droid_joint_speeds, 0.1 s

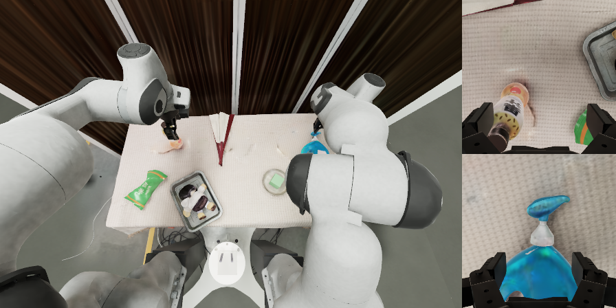R joints 17 39 -42 -101 32 127 -77, 618 -472 124, 0 0 -100, -13 -99 0, 60. L joints -10 -1 5 -123 0 123 36, 531 196 274, 0 0 -100, -100 -6 0, 85. Camera 182 -19 861, 38 0 -92, 2 -100 1

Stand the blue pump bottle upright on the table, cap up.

[0.01, 0.00, 0.00, 0.00, 0.00, 0.00, 0.00, 0.29, 0.00, 0.00, 0.00, -0.01, 0.00, 0.00, 0.00, 0.00]
